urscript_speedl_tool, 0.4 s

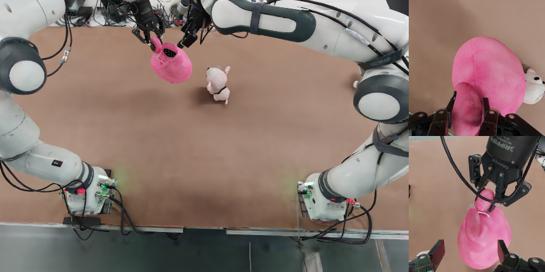R -88 607 654, -60 79 9, 13 -1 99, 72. L -199 680 696, 23 92 -31, 74 5 68, 34. Camera 1036, -1 92 39, 100 1 0

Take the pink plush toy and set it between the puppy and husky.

speedl(in_tool([0.000, 0.000, 0.001, 0.00, 0.00, 0.00]), a=5) # right
rq_move(37) # right
speedl(in_tool([-0.001, 0.000, 0.000, 0.00, 0.00, 0.00]), a=5) # left
rq_move(255) # left
